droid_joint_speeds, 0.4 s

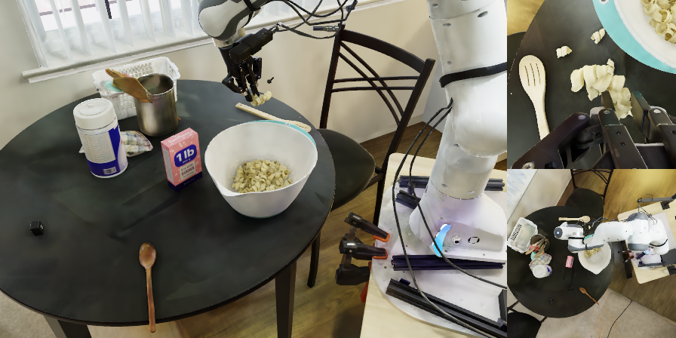R joints -4 26 -16 -101 -3 111 11, 537 -214 210, -33 -7 -94, 43 88 -21, 23. Camera 185 801 839, 25 -72 -64, -95 -32 0

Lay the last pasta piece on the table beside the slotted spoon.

[-0.22, 0.46, 0.05, 0.20, 0.27, 0.50, -0.07, 0.74]
